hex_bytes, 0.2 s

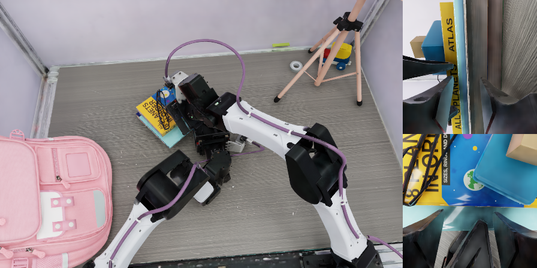R -57 817 474, -46 74 49, 73 0 68, 64. L -29 850 469, -18 2 98, -3 100 -3, 32. Camera 897, -2 89 46, 100 2 0

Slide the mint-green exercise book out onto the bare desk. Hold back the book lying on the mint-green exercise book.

80080080080080080046B80280A803800800800A0F
